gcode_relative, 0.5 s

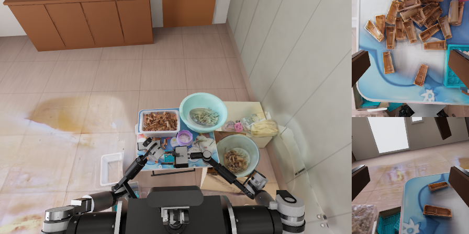R 440 61 112, -1 100 -9, 99 -1 -16, 74. L 510 138 131, 34 2 -94, 8 -100 1, 74. Camera -91 12 1357, 57 -3 -82, -4 -100 1

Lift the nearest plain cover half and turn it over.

T1 G91 G1 X36.0 Y-3.6 Z7.0 A-0.8 B-7.7 C4.6 S74.0
